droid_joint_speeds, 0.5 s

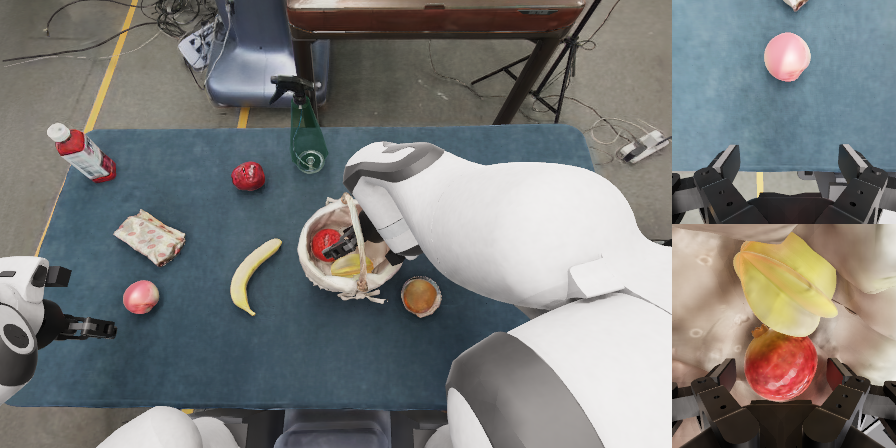R joints 24 13 -5 -141 72 139 43, 423 -10 84, -5 63 -77, -74 50 46, 80. L joints 43 -45 -4 -175 -5 130 -2, 211 426 185, 2 0 -100, 3 -100 0, 85. Camera 138 -35 852, 39 4 -92, 2 -100 -3

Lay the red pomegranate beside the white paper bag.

[0.01, 0.06, 0.00, 0.07, -0.09, -0.06, 0.27, 0.06, 0.05, -0.10, 0.00, 0.02, 0.03, -0.15, -0.02, 0.00]
